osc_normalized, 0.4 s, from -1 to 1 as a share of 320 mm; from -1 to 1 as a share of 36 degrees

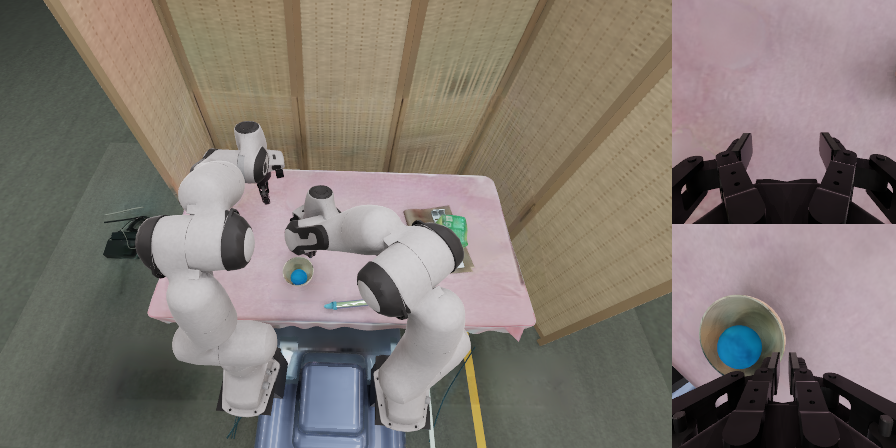R 381 89 122, -12 12 -99, 73 -66 -17, 10. L 559 276 217, 0 0 -100, -95 -31 0, 60. Camera -171 -36 1248, 52 4 -85, 8 -100 1

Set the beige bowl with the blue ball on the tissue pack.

[-0.006, 0.011, -0.070, 0.000, 0.000, 0.000, 0.24, 0.000, 0.000, 0.000, 0.000, 0.000, 0.000, -0.40]
